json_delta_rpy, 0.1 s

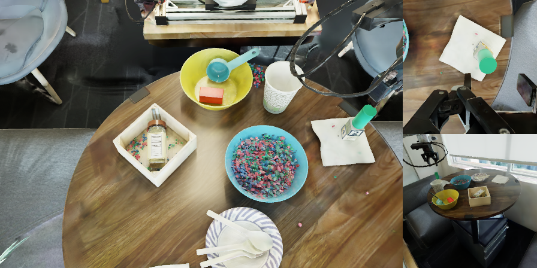R 579 255 185, 0 0 -100, -54 84 0, 60. Camera 938 -98 728, -45 0 -89, 0 100 0

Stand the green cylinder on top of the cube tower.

{}
